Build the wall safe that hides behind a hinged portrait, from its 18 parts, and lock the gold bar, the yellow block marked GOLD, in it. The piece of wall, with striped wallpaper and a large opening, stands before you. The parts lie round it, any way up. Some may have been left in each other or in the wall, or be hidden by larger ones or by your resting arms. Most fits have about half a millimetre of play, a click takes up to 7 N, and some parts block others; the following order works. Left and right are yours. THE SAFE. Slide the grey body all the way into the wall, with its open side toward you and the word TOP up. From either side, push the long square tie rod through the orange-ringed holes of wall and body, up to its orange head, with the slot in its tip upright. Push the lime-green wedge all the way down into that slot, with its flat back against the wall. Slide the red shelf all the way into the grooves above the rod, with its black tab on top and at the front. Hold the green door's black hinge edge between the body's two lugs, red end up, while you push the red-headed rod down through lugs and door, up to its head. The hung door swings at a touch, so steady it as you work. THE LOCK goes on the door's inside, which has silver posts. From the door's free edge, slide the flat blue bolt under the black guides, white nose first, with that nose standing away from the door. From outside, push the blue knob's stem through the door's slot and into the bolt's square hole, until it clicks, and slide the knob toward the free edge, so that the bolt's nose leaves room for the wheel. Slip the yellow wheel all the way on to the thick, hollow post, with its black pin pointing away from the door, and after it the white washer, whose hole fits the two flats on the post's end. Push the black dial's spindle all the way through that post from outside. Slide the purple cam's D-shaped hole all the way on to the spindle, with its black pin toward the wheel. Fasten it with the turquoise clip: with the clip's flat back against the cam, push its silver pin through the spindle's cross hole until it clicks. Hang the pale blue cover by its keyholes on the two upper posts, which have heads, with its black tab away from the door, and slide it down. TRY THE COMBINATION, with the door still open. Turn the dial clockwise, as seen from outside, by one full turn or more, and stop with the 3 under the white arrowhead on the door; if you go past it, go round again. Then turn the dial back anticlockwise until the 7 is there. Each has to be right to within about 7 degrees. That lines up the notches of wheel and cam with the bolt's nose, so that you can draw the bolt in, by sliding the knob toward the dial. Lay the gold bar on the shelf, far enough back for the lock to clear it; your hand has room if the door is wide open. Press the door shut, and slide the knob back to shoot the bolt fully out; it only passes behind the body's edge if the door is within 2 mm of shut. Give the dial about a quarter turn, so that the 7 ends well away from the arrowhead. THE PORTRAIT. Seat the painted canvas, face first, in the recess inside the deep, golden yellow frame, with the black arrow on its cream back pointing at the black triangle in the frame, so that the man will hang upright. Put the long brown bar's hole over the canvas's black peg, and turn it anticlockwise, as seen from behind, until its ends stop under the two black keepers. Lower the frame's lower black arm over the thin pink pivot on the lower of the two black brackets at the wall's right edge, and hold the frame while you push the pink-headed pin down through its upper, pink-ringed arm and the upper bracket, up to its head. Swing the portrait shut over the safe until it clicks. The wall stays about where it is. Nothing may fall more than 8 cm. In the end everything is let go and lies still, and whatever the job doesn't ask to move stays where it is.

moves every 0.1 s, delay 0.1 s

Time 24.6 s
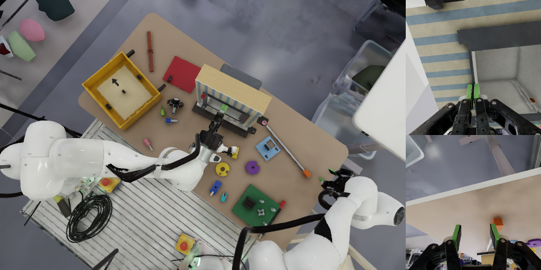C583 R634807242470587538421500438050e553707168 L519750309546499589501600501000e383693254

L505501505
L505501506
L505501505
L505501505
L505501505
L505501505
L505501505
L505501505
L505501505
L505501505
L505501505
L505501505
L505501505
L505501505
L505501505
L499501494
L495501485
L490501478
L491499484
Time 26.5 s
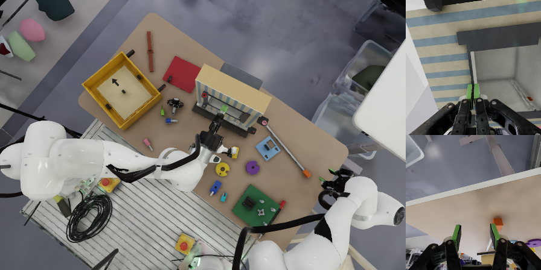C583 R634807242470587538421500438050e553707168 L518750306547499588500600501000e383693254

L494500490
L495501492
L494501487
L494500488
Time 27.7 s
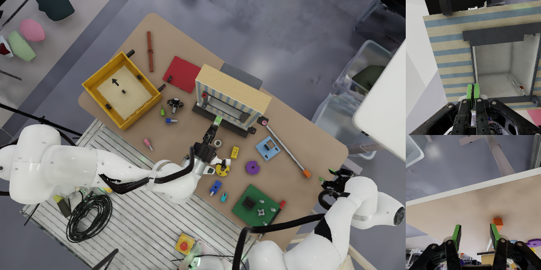C583 R634807242470587538421500438050e553707168 L513750297547499588500600501000e379690251

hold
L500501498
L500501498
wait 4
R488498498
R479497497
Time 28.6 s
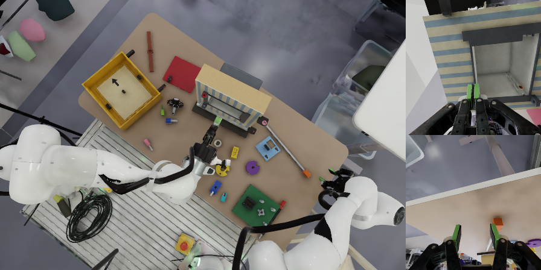C583 R634807242470587538421500438050e553706167 L513750297547499588500600500000e379690251

R476496496
R487499497
R492502498
R491502499
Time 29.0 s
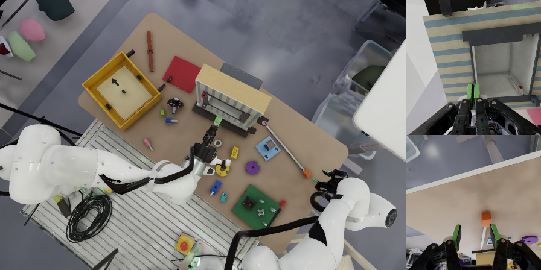C583 R626806241470587538421500438050e548701165 L513750297547499588500600500000e379690251

R489501500
R491500500
R493501499
R493502500
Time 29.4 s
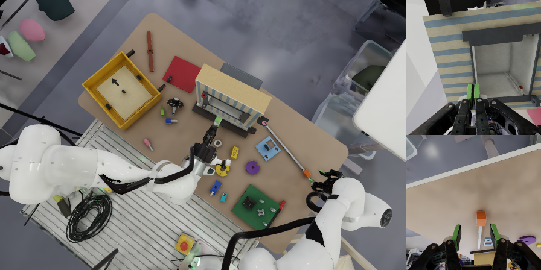C583 R623806241470587538422500438050e546699165 L513750297547499588500600500000e379690251

R493501500
R493501500499500500500
R496500500
hold
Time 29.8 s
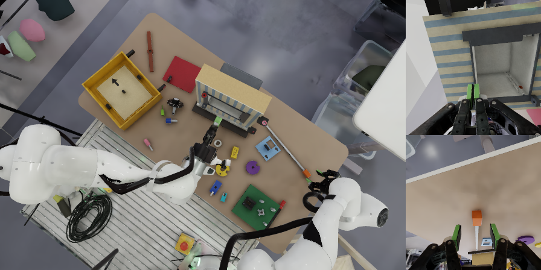C583 R620807241470588538422500438050e544698164 L513750297547499588500600500000e379690251

hold
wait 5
R496509502
R493519505
R493521507
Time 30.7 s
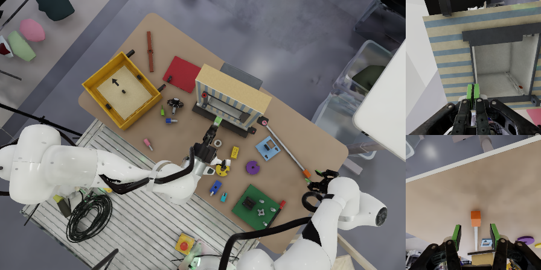C583 R619809241470588537422499438050e544698165 L513750297547499588500600500000e379690251

R496515507
R499504503502500500460
R500501501502500500460
R500500500501500500460
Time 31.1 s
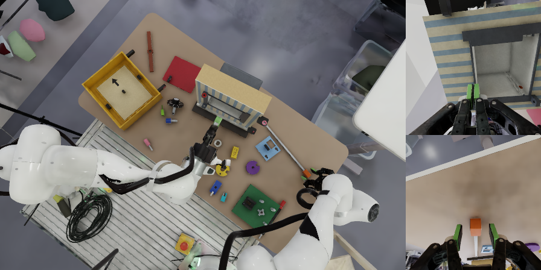C583 R617814243470588537422500438042e545700166 L513750297547499588500600500000e379690251

R500500501500500500463
R499500501500500500471
R500500500500500500480
R500500500500500500480
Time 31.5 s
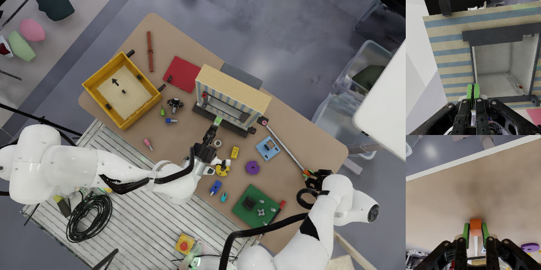C583 R617814243470588538422500438020e544699166 L513750297547499588500600500000e379690251

R500500500500500500480
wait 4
R500495500
R500490500
R500476500
R499466500
R499476499
R499494499
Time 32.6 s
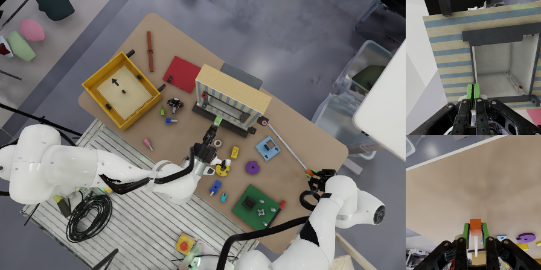C583 R617804243471588538421500438020e543697164 L513750297547499588500600500000e379690251

R500506499
R501502501
R500497501
R499498501
